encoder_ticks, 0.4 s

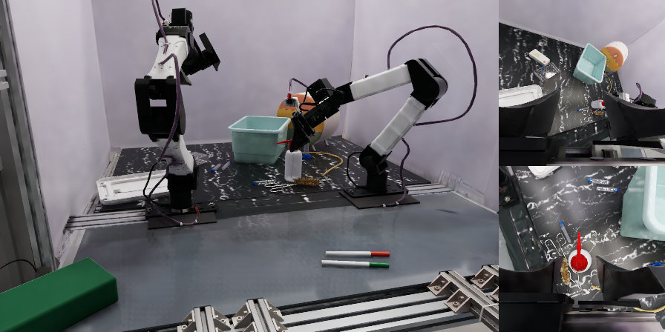R joints 39 57 36 -19 -24 -17, 185 -82 131, 29 75 -60, 93 -37 -1, 72. L joints -14 45 75 -48 4 -28, 218 220 373, 91 -30 -29, -13 -87 47, 90. Camera -997 335 456, 93 -21 -31, -22 -98 0
2489,2697,2452,1832,1772,1850,72,1893,2561,2904,1497,2095,1724,90

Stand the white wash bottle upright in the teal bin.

2489,2697,2451,1834,1772,1851,30,1893,2561,2904,1497,2095,1724,90
